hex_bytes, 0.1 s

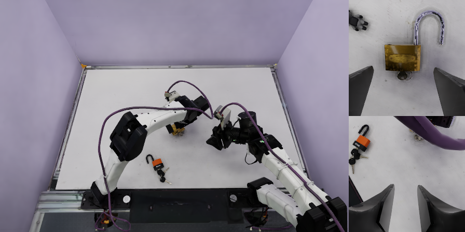R 136 795 369, -74 53 40, 58 21 79, 36. L 1 880 489, -31 82 49, 85 1 52, 88. Camera 953, -1 86 51, 100 2 0

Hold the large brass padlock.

80080080080080080097D800800800800800800000
